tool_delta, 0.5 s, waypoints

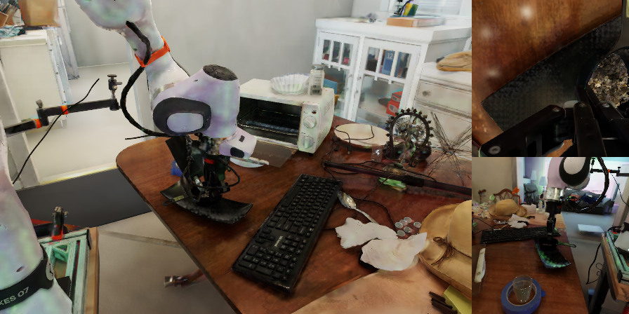R -64 473 687, -10 97 20, -45 -22 87, 4. Camera 542, -1 46 89, 100 1 0

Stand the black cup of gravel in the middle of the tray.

R504505497499500503496
